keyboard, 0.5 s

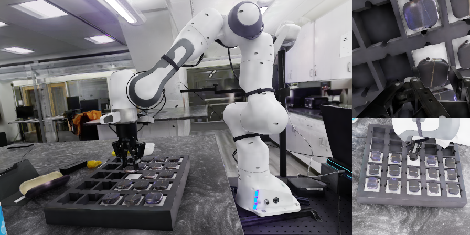R -191 258 691, 0 100 -1, 90 0 -44, 44. Camera 349, -1 13 99, 100 8 0

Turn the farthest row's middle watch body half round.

> f18 q4 x11
